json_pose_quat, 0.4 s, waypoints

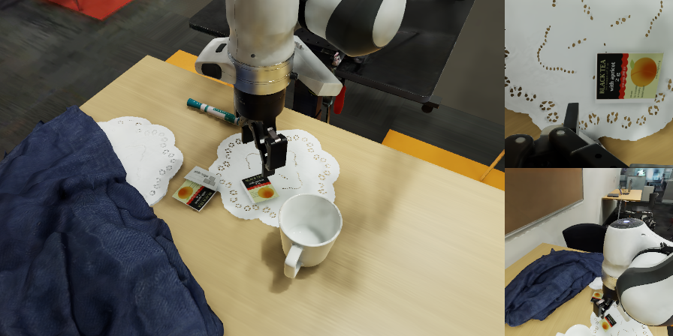R 518 78 86, 1 -2 -100, 59 81 -1, 80. Camera 937 309 615, -56 -32 -76, -49 87 -1
{"arm": {"position": [0.518, 0.078, 0.086], "rotation": [0.006, 0.310, 0.951, -0.009], "gripper": 0.080}}

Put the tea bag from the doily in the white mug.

{"arm": {"position": [0.518, 0.088, 0.087], "rotation": [0.002, 0.335, 0.942, -0.001], "gripper": 0.079}}
